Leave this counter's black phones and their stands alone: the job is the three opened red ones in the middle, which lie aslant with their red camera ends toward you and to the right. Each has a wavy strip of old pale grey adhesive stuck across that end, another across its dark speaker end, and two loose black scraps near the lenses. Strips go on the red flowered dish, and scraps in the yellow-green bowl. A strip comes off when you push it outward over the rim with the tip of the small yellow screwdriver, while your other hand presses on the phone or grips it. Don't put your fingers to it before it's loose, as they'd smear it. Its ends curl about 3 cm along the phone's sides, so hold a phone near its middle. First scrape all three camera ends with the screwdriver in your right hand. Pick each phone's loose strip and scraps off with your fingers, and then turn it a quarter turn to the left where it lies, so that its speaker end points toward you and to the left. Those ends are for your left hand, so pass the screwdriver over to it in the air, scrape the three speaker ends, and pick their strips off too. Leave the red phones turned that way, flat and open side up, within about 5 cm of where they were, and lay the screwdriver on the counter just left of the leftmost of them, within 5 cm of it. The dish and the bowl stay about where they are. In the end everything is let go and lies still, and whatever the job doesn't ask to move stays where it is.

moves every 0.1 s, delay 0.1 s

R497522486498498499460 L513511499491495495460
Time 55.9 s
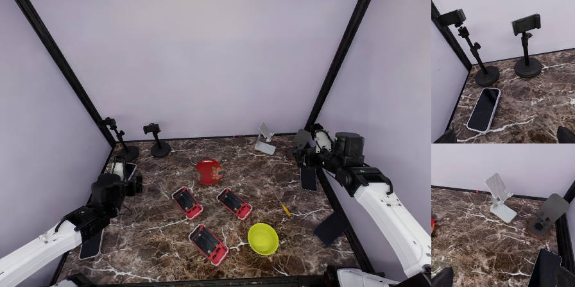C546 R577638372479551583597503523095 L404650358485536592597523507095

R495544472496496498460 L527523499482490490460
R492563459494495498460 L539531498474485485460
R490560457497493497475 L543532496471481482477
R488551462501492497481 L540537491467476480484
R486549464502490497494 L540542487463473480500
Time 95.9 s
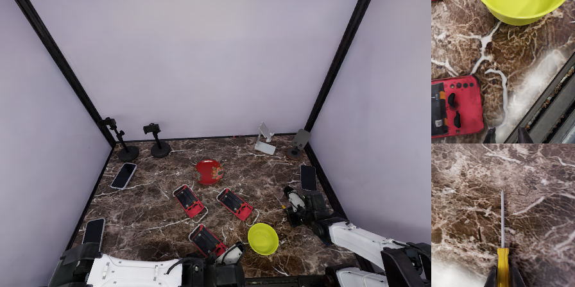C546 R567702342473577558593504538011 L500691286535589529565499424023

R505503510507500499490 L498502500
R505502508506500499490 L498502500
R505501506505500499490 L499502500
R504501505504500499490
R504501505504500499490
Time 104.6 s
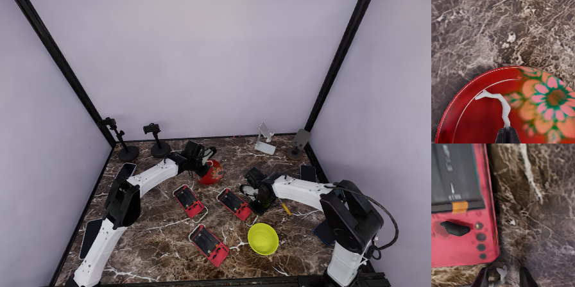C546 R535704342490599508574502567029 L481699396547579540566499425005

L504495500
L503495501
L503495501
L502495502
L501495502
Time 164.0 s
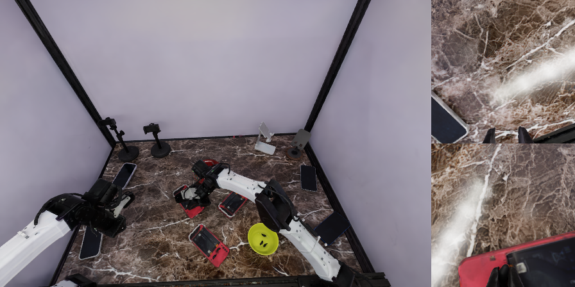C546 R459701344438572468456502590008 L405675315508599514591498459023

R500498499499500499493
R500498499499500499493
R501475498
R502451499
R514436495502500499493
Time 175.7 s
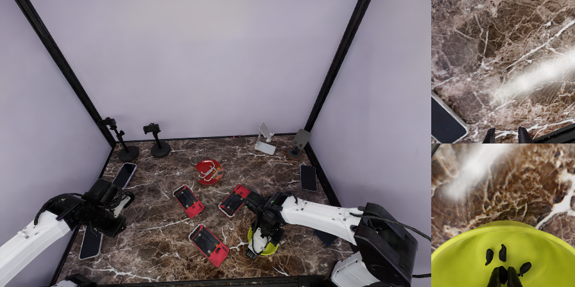C546 R534699309494599488426503567007 L405675315508599514591498459023

R501498500
R501498499
R500498499
R499498498
R499498498
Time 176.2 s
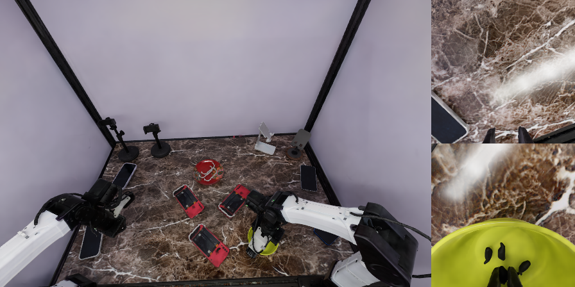C546 R534699309492599488426503567007 L405675315508599514591498459023

R500498499
hold
hold
hold
hold
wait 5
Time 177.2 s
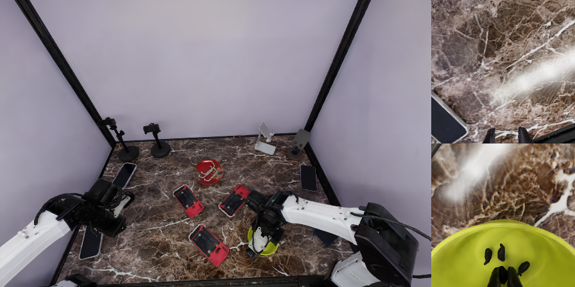C546 R534698309492599487426502567007 L405675315508599514591498459023

hold
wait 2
R500500500500500499519 L513504510500514502510
R500500500500500500519 L527508520500529503510
R500500500500500500517 L539511530500542504506
L547508538503550503500
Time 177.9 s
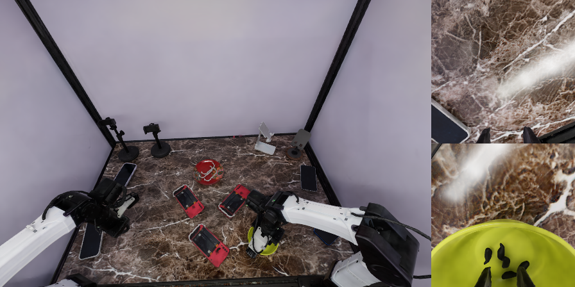C546 R534698309492599487426502567025 L409679317506600507583499444033

R500479500 L549504541505553501500
R500458500 L550504540505555500500
R489443500 L550505539504555500500
R480438498501501500500 L550507537503556501500
R463461490498503498500 L551507535502556501500
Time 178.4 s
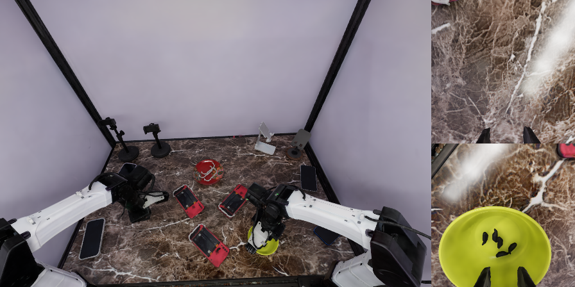C546 R531686311489599490426498567025 L424683331505600503541501409033

R449483482496505495500 L551507534502557501500
R438502481495507494500 L549508532501557502500
R433509484496510494500 L547508530500557502500
R431510489498511496500 L544509527499557504500
R430510492500512498500 L542509524498557505500
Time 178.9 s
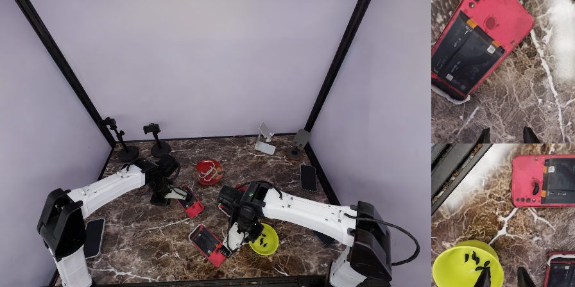C546 R507679305490599488427501568025 L445688348504600502473503404033

R446524494500510498500 L536509519498553506500
R464538495500509498500 L531508515497549506500
R480539498500507498500 L520505507497538506500
R483534501502506500500 L512503503497530506500
R487524501502504500500 L503501496497520505500
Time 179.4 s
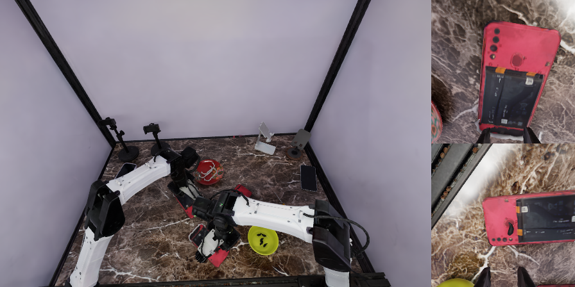C546 R494687303492599487432505573025 L457691358502600501432502427033

R490517500502502500500 L499499494497513504500
R493512499 L498498493498508503500
R494511499 L499498494498505503500
R495511499 L500499495499504502500
R495511499 L501499495499504502500
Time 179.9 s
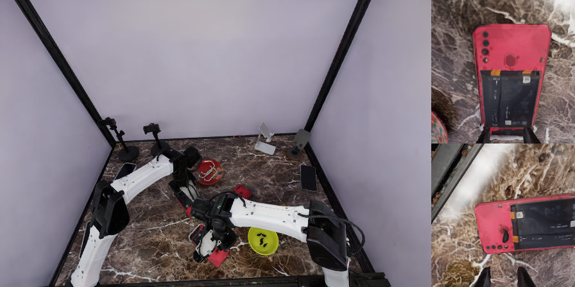C546 R492689303491599487433504574025 L458691358500600499424499435033

R496510499 L500500495499503502500
R498507500 L500500496
R500503501
hold
hold
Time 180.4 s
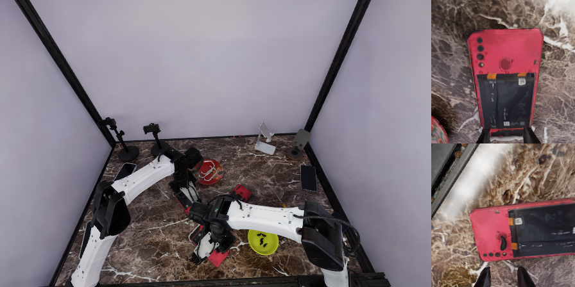C546 R491692303492599489434503575025 L458691356498600498422497438033

hold
hold
hold
R496508500500504501500 L503509502501500498540
R492515500501508502500 L506518503503500497540
R492518500500507502500 L505524501502500498540
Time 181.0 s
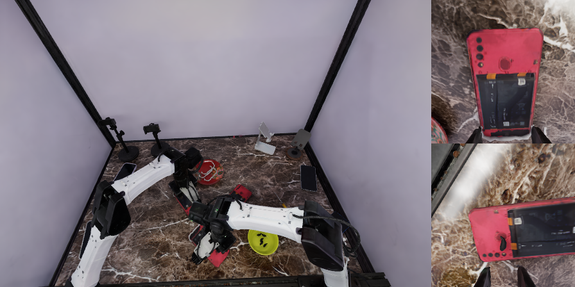C546 R491693303491599489436503576025 L458692357498600499422498438072

R493517499500505501500 L502525497501500499522
R494513500 L503517498501500498516
R496509500 L502515498501500499505
R497509500 L502514500
R496510500 L503515500
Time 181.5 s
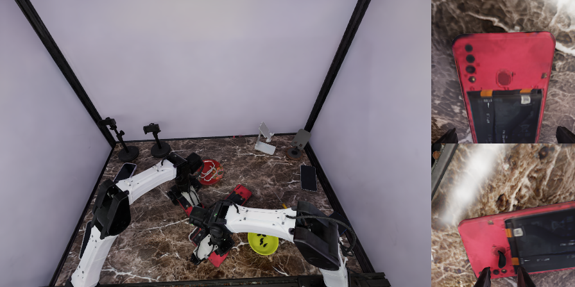C546 R490699303491599489439503579025 L458699356498600498422497438093

R497509499 L501515498
R498509499500499500500 L499515496
R499506499 L499513496
R498504499 L500510497
R498503499 L501506499
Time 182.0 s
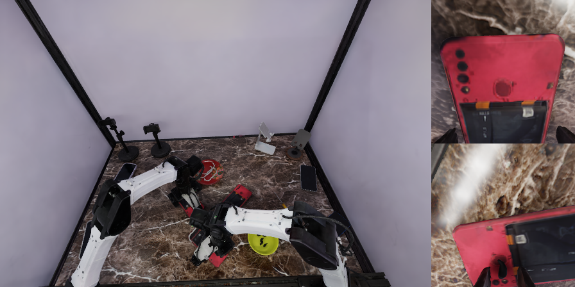C546 R491702302492599489439503579025 L458703355498600499422497438093

R498502499 L500506498
R499501499 L500505497
R499501499 L499505497
L500504497
L500504497
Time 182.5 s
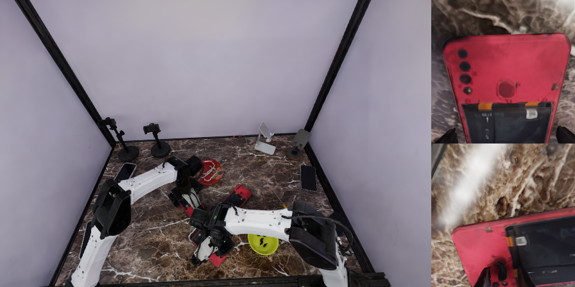C546 R490702302491599489439503579025 L458704356498600499422498438094

L500502498
hold
hold
hold
R500500501500500500476 L500499499500499500480
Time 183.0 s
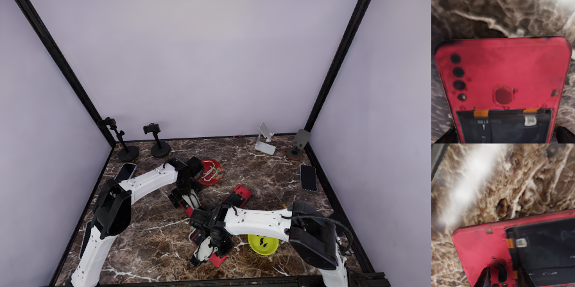C546 R490702302491599489439503579025 L458705355498600499421497438094

R500500501500500500476 L500499499500499500480
R500500500500500500488 L499498499499499500487
R500500500500500500495 L498498498499499501493
R499500501500500500495 L498498498499499501493
R500500500500500500495 L498498498499499501493
R501475501 L498499498
R502450501 L498499499
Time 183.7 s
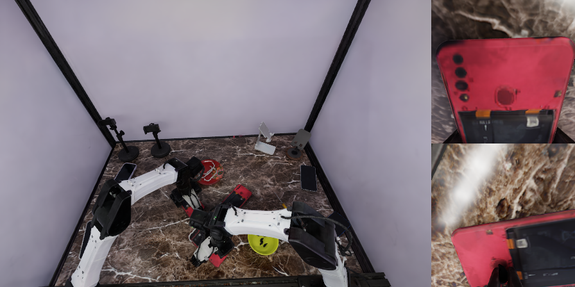C546 R490702302492599489439503579007 L458705355498600500421498438081

R518432503 L498498499499491500490
R534421505 L499498499499483500490
R564435507 L499499499499471500490
R583452510 L499499501500462500490
R596476511 L499499501500454500490
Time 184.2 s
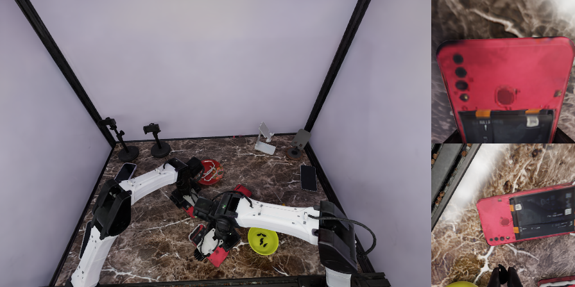C546 R497683304489599491439500579007 L458705355498600498432497427081

R596490509498499497495 L500499502500449500490
R581503506499497499495 L500499503501444500490
R568511505499496501495 L501499503501441500490
R542523501500495502495 L501499504501440500490
R518531502500495503495 L501499505502441500490
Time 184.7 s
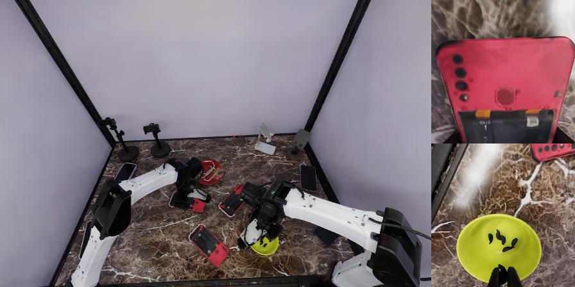C546 R532683309493599489442506581007 L457705354498600496485496401081

R500536502501496504495 L501499506502444500490
R494537504502497505495 L502500506502447499490
R493530505502499504495 L502500507503453499490
R494521505502499504495 L503500507503458499490
R493508506502500505495 L502500507503471499490
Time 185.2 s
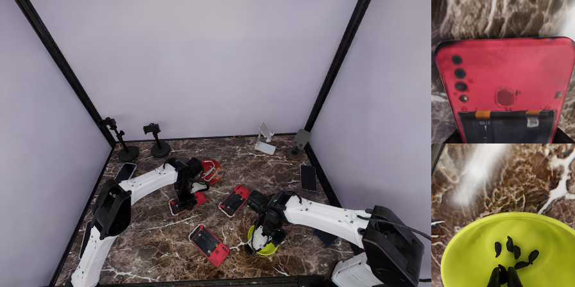C546 R536697308494599488439506579007 L457704353499600496550497413081

R495502504501500504495 L502500507502482499490
R497500501 L502500507502491499490
L502500507502496499490
L503500507503498499490
L503500507503499499490
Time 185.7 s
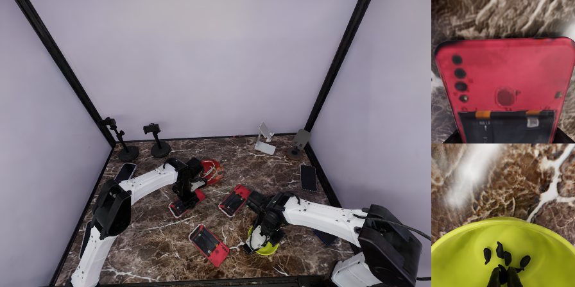C546 R534698310492599490439503579007 L457704353499600496562497421081

L503500507503499499490
R500500498 L503499507
L503500506
L503500506
L503500505
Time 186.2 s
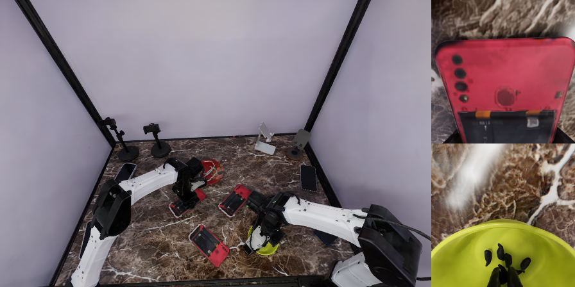C546 R534698309491599489438503578007 L457704354500600497563498422081

L502500504
L501499503
hold
hold
hold
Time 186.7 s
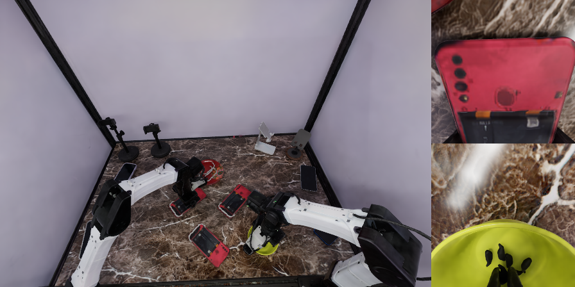C546 R534698309491599489438503579007 L458704355500600498563498422081

hold
hold
hold
hold
hold
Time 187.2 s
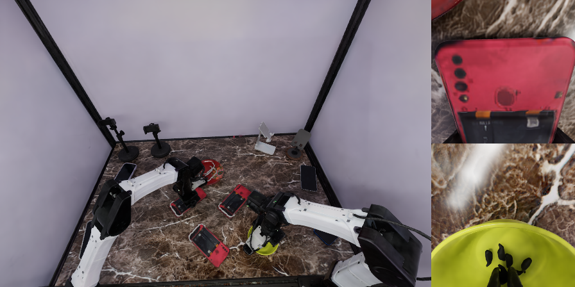C546 R534698309491599489438503579007 L458704355501600498563498422081

R500500500500500500519 L500500499499500500514
R500500500500500500519 L500500499499500500514
R500500500500500500517 L499500499499500500512
L498503497
L497504496
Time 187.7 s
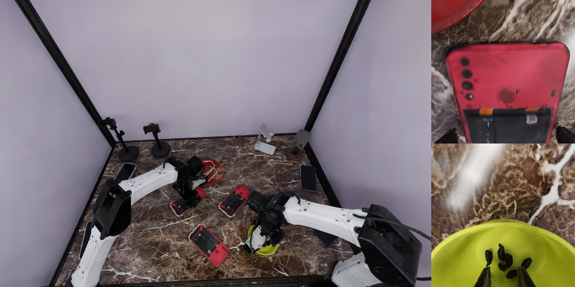C546 R534698309491599489438503579025 L458703356501600499563498422093

L497503496
L497503496
L497503497
R500476500 L500481492499505501500
R500453500 L503459487499510501500
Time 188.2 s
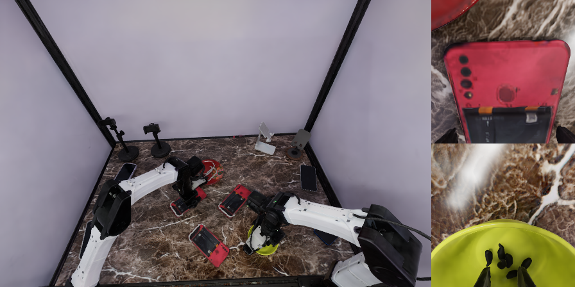C546 R534698309491599489438503579025 L458703355501600498563498422093

R507441507500512499500 L512459471500525500500
R514438514501523499500 L524461459502538498500
R528461515498536496500 L531472444502549498500
R536481515495544493500 L532478438501554498500
R536493517495548493500 L531482441501555497500
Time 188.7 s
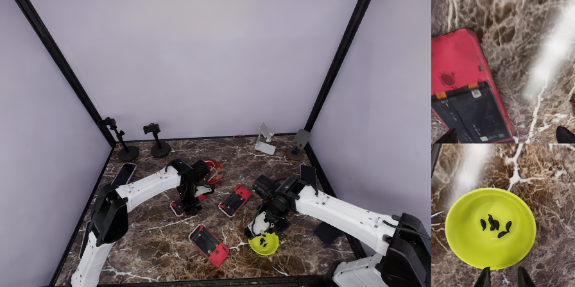C546 R537681315487599493455501589025 L464696343497600496533497406093

R534495521497550493500 L528485445501555497500
R532495525499551493500 L529485447502555495500
R532494526500552493500 L532484447502555494500
R531494528500552493500 L531483452502551494500
R531494529500552493500 L529483457502547494500
